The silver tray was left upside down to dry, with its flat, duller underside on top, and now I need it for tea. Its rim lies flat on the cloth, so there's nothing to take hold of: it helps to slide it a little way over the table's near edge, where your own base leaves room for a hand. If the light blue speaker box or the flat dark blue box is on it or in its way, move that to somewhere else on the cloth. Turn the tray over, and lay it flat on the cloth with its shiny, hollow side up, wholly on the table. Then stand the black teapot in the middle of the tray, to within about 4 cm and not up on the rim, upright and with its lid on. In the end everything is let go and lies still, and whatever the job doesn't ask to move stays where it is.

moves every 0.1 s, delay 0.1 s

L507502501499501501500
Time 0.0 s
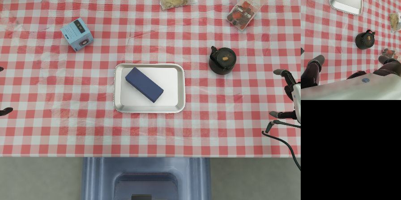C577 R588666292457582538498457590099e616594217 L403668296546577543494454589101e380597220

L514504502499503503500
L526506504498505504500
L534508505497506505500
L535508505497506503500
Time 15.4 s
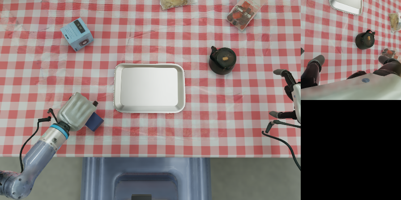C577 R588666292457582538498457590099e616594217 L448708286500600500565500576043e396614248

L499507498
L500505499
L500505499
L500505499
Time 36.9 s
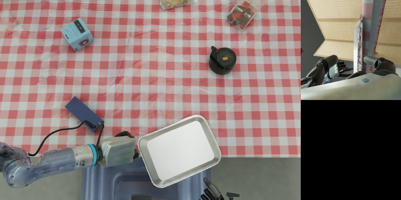C577 R551715228463474589490597524051e599629193 L478700257480598503598520493092e410597267

L504502498
L504502498500502501500
L505502498500503501500
L506502496500503501500
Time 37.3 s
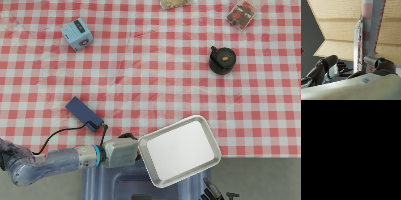C577 R551715228463474589490597524050e599629193 L480701256478598503597522489092e413597268

L504502498
L503501498
hold
hold
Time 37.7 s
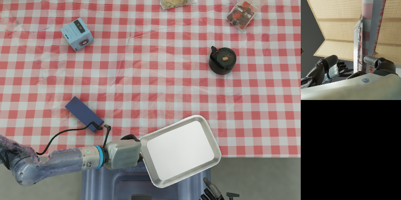C577 R551715228463474589490597524050e599629193 L481702255478597503597523488092e414598269

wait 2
L500503500
L500506500
L501513501
L503519500
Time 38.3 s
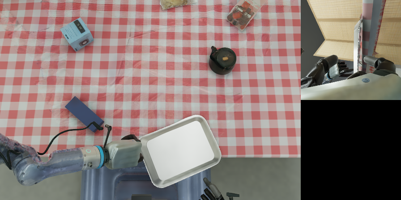C577 R551715228463474589490597524050e599629193 L481704256478597503597522488092e415600269

L508518500
L512515499
L518508500
L522503501
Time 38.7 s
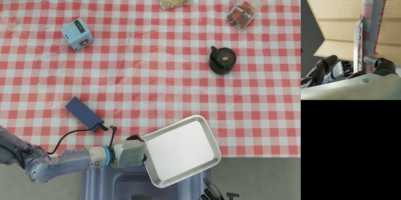C577 R551715228463474589490597524050e599629193 L485710256477597503597523488092e418605269

L525500502
L525500501
L521500500
L518500500
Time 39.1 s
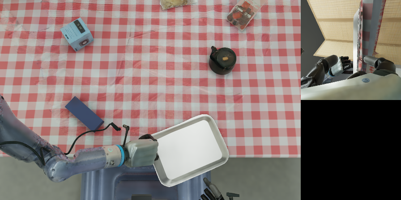C577 R551715228463474589490597524050e599629193 L494710256478597503597522488092e427607272

L511501501
L506501501
L499496500
L495492500
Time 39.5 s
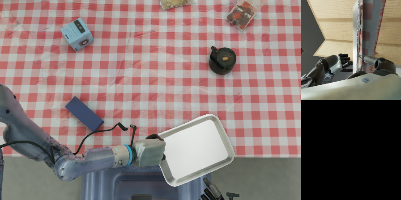C577 R551715228463474589490597524050e599629193 L498709256478598503597522488092e431607273

L488480501
L482470502
L474469508501494498500
L467473513502489497500
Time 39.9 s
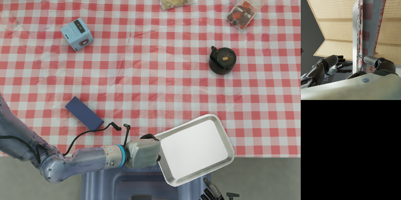C577 R551715228463474589490597524050e599629193 L492699257479598503597521490092e423599272

L464483516502486496500
L466488517503486496500
L470492515503487497500
L471492514502487496500
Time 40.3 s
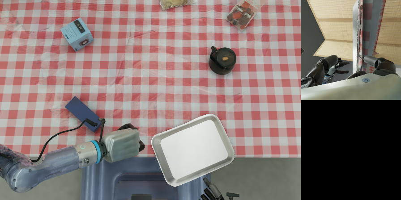C577 R551715228463474589490597524050e599629193 L480693262484599503598516508092e410595267

L469491516502486496500
L470493516503488497500
L470492515503488497500
L468491516503486496500
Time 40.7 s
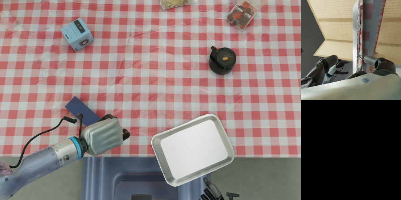C577 R551715228463474589490597524050e599629193 L469690268490599503596509526092e399593258

L470492515503487497500
L470493515503488497500
L468492516503487496500
L469492515503488497500
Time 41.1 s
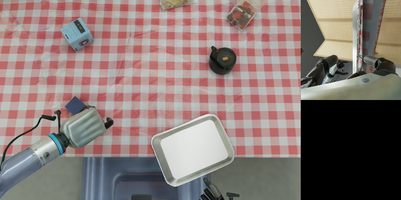C577 R551715228463474589490597524050e599629193 L456686275496600505589501546092e391591250

L470492514503488497500
L469491515503487497500
L471492514503488497500
L471491515503488497500
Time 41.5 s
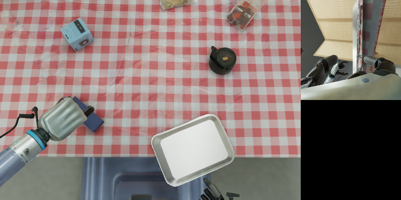C577 R551715228463474589490597524050e599629193 L446683280500600508580495559092e388589245

L469491516503486497500
L471491515503487497500
L471491514502488496500
L468491516503487496500
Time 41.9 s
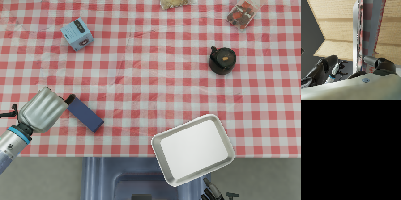C577 R551715228463474589490597524050e599629194 L434679286505599511566488574092e385587240

L470492515503488498500
L476493511502489498500
L480493510502491497500
L482495508502493498500
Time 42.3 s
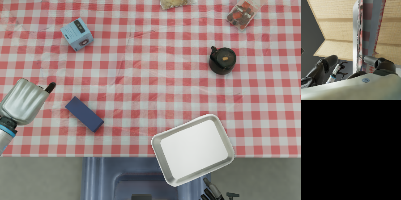C577 R551715228463474589490597524050e599629194 L423676291508598515553483583092e384586237

L485496507501494499500
L488497506501495499500
L491497505501496499500
L492498503500497499500
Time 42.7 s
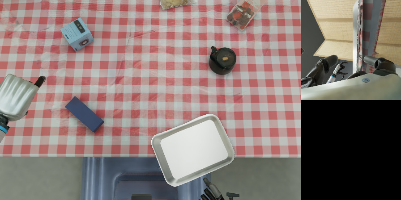C577 R551715228463474589490597524050e599629194 L419674294508598517547481586092e384585236

L493497503501497499500
L492498503
L493498503500497500500
L494498503500497500500
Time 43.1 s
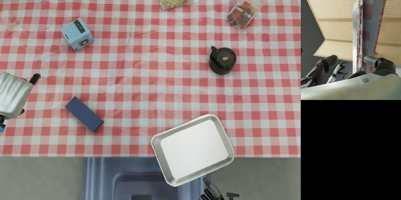C577 R551715228463474589490597524050e599629194 L416674295509598518543480588092e384585235

L497499502
hold
hold
hold
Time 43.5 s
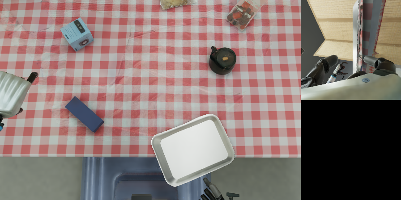C577 R551715228463474589490597524050e599629194 L415673295509598519542479589092e384584235

hold
R499500504501501501500
R497499508
R491498516
R489499522
R492500523
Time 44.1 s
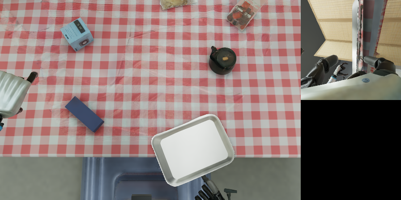C577 R549714232463473589490596525050e599629195 L415673295509598519542479589092e384584235

R493500521
R495500515
R497501510
R499501504
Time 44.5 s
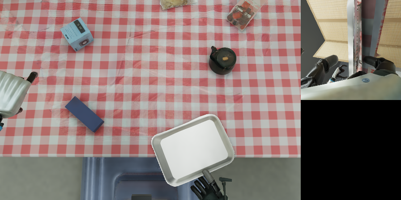C577 R546714240464473589490596525050e600629199 L415673295509598519542479589092e384584235

hold
R500500500499501500460
R500500500499501500460
R500500501500501500483
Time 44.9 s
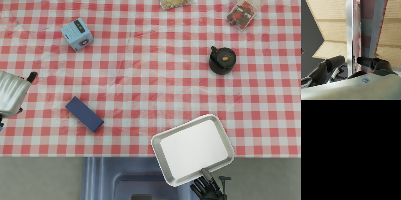C577 R546714240464473589490596525015e600629199 L415673295509598519542479589092e384584235

hold
hold
hold
R500497500
R500494500
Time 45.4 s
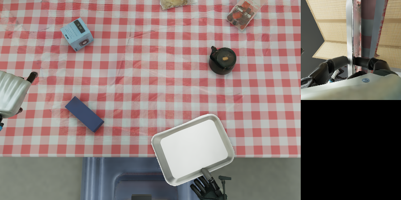C577 R546714240464473589490596525008e600629199 L415673295509598519542479589092e384584235

R499484503
R499475506
R498468510
R497464513500499499500
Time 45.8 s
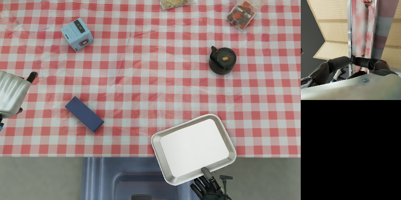C577 R545706242464473590490596525005e604624199 L415673295509598519542479589092e384584235

R497464514503496498500
R498466512505494496500
R498470510509490493500
R499472510511488493500
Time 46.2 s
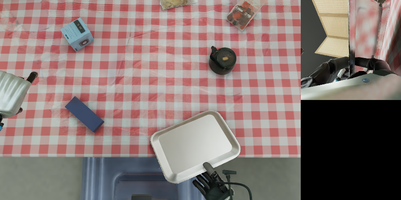C577 R543692246456471585493596528001e610614201 L415673295509598519542479589092e384584235

R499476510512487492500
R497478509512487492500
R498484506508491495500
R499489505506495497500
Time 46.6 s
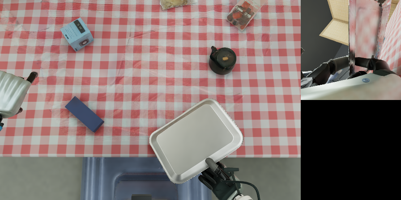C577 R543683249438466571497591542001e613608205 L415673295509598519542479589092e384584235

R498494503503497498500
R499496502
R499497502
R499497502
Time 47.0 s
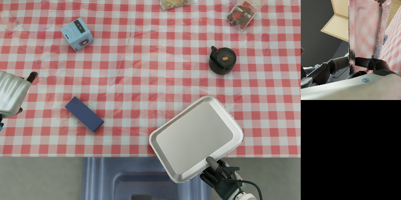C577 R543683249436466569498590543001e613607206 L415673295509598519542479589092e384584235

R499497501
R499498501
R499498501
R499498501
hold
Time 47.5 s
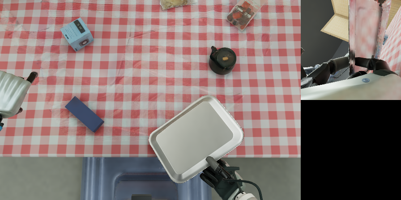C577 R543682250436465568498590544001e613607206 L415673295509598519542479589092e384584235

hold
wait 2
R500498501502499499500
R500496502503497498500
R500492504506494495500
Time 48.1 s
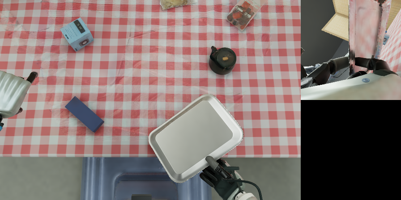C577 R542681250435464567498589545001e613607206 L415673295509598519542479589092e384584235

R499489505509491492500
R498486507511489492500
R498486507512489491500
R498486508512489490500
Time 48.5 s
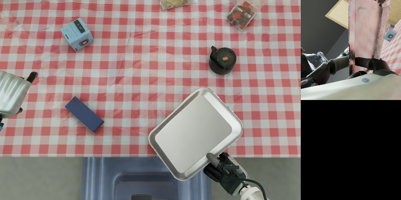C577 R541676253420465549501581559001e615603209 L415673295509598519542479589092e384584235

R499486508512489490500
R499488508512489490500
R498489507512489489500
R498490507513489489500
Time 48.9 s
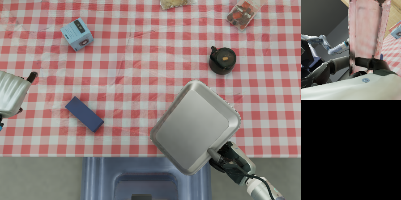C577 R541672255410470532502570571001e615599212 L415673295509598519542479589092e384584235

R498490508513490490500
R498492508513491489500
R499493508512491489500
R498494508512491489500
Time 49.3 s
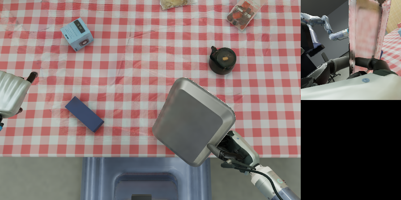C577 R540668258402482512500555584001e616595215 L415673295509598519542479589092e384584235

R498495508513491489500
R498495508513492489500
R499496508513492489500
R498498508513492489500
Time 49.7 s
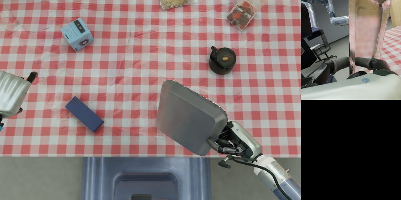C577 R539666261400498497496538592001e616593217 L415673295509598519542479589093e384584235

R498499508513492488500
R499500508513493488500
R498501508513493489500
R497502507513494489500
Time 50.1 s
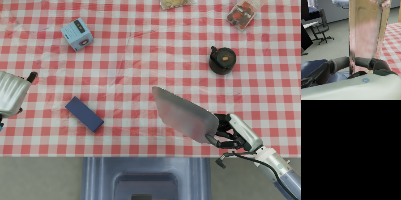C577 R538666264403521486489518598001e616592218 L415673295509598519542479589093e384584235

R498503508513494488500
R498504508513495489500
R497505507513495489500
R497507507513495488500
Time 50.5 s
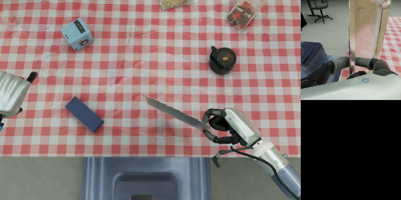C577 R537668267411542483482500598001e616595218 L415673295509598519542479589093e384584235

R498508508514495488500
R497509507513496489500
R497510507513496488500
R497511507513496488500
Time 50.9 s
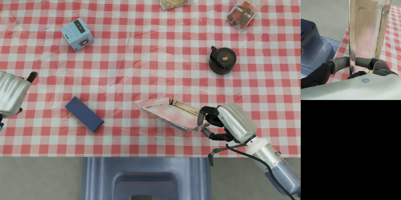C577 R536672271422561488472484595001e615600217 L415673295509598519542479589093e384584235

R498512507513497488500
R498513507514497488500
R497513507514497489500
R497514507514498488500
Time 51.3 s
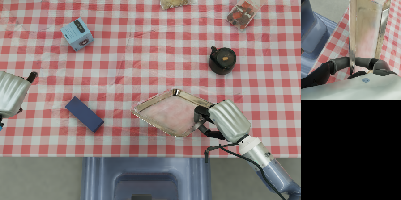C577 R535677273434575497464472589001e614606215 L415673295509598519542479589093e384584235

R497515507514498488500
R497517506513499489500
R497518506513499488500
R496519506513499488500
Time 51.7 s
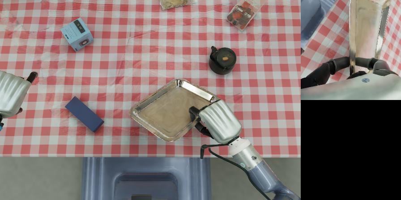C577 R535685276452587514453461579001e610616213 L415673295509598519542479589093e384584235

R497517506512499490500
R497512504508500494500
R498510503506500495500
R499510503506500495500
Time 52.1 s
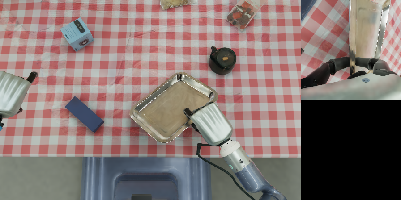C577 R534690278462589525448457574001e606624212 L415673295509598519542479589093e384584235

R499510502505500496500
R499507502504501497500
R499507502504501497500
R499505501
